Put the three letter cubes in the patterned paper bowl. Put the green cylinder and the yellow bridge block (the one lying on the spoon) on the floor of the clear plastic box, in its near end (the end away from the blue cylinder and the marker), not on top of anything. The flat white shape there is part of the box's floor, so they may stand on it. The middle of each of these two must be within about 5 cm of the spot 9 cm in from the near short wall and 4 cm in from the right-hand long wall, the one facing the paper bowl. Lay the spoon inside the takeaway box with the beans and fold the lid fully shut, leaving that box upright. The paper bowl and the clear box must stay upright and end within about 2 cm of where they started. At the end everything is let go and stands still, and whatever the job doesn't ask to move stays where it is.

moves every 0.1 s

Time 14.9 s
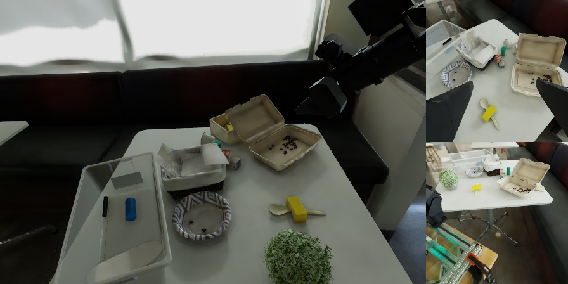C534 R546555367444568548563498577087

R499504500498501500500
R496516501493504499500
R492532502486508497500
R490546502480512495500
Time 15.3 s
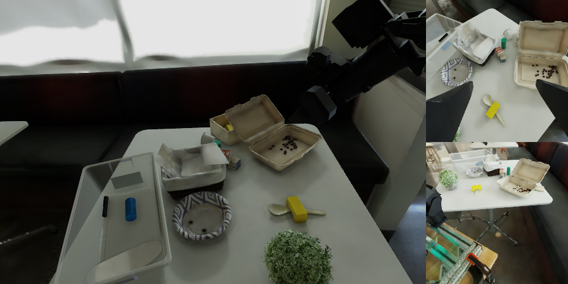C534 R544564368450575543569505572087

R490556500477515492500
R491562496475518491500
R495565493476521489500
R499565490477523488500
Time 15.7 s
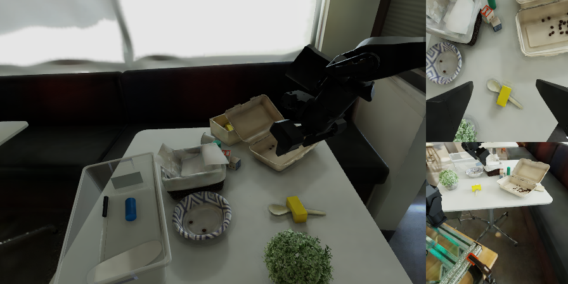C534 R542588366472592526587513548087

R503563488480523486500
R506556487483521486500
R508546488487518487500
R507533489491514490500
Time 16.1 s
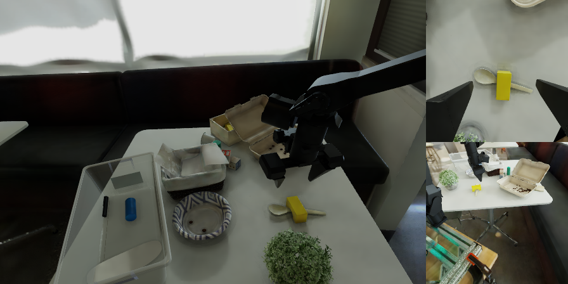C534 R544609361495599510598503520087

R504519494495509494500
R502507497499503498500
R501502500
hold
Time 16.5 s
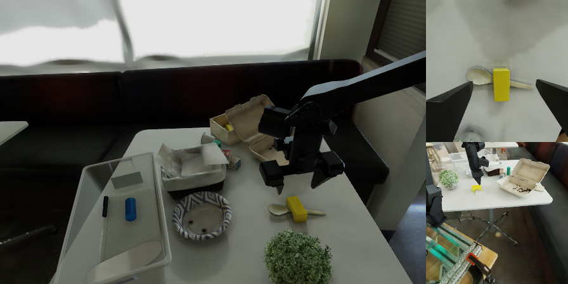C534 R545612360500600508599499515087

hold
hold
R499505501500500500461
R498511502500499500461
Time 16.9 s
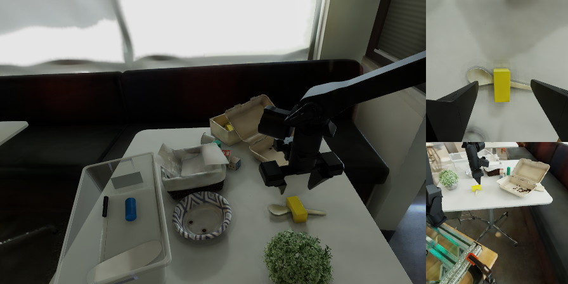C534 R545614360499600508599499515061

R498509501500499500476
R499510501
R498512502500499501509
R499509502
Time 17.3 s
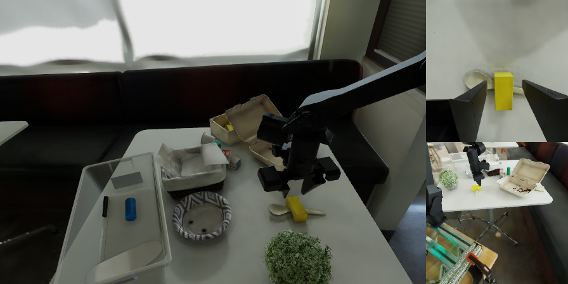C534 R545618361499600509599500516048

R499509501
R499512501
R499509501
R499505501
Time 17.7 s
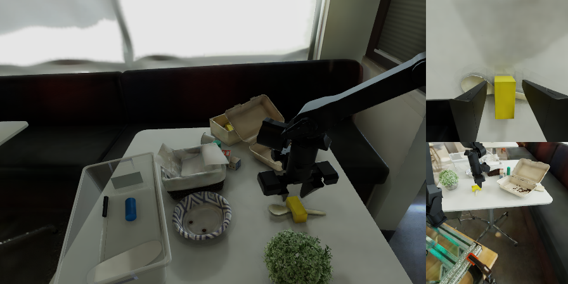C534 R545621361499600509599500516048

R499504501
R500505500
R500503500
R500501500500500500467
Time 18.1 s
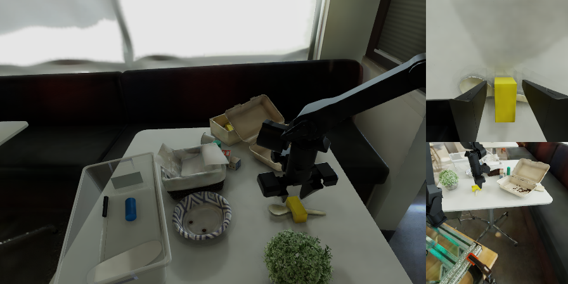C534 R545623361499600509599500516041

R500500500500500500467
R500500500500500500481
R500500500500500500491
R500500500500500500491
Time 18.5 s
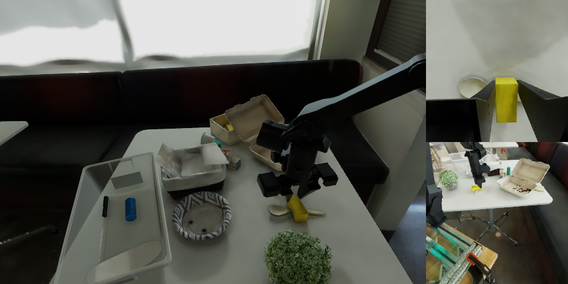C534 R545623361499600509599500516025

R500500500500500500491
R500494499
R500488499
R492480497502493503490
